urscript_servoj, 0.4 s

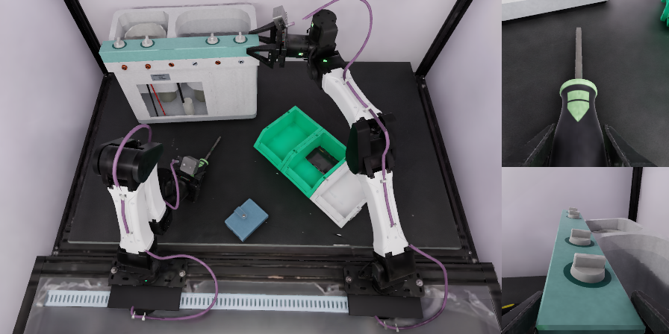R joints 20 146 137 14 -68 6, 539 52 311, 4 100 3, 100 -4 -1, 57. L joints -8 116 5 83 16 8, 304 212 13, 80 -39 -45, -44 -90 1, 31. Camera -176 22 955, 47 3 -88, 4 -100 -1
servoj([0.3456, 2.5558, 2.3948, 0.2479, -1.1931, 0.0962]) # right
rq_move(86) # right
servoj([-0.1354, 2.0296, 0.0954, 1.4540, 0.2786, 0.1390]) # left
rq_move(163) # left

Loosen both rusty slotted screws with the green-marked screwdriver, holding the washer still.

servoj([0.3425, 2.5560, 2.3946, 0.2484, -1.1877, 0.1030]) # right
rq_move(104) # right
servoj([-0.1601, 1.3880, 0.0873, 0.8476, 0.2135, 0.2358]) # left
rq_move(255) # left
